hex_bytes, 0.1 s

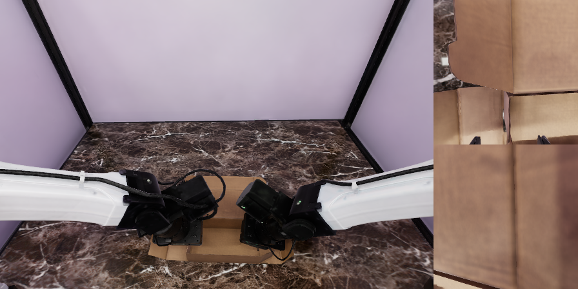R 78 564 289, -30 90 30, 93 34 -10, 0. L -79 524 279, 13 93 35, 99 -11 -6, 46. Camera 580, -1 65 76, 100 1 0

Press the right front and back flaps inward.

800800800800800800FFF7F17F78298008008007EC
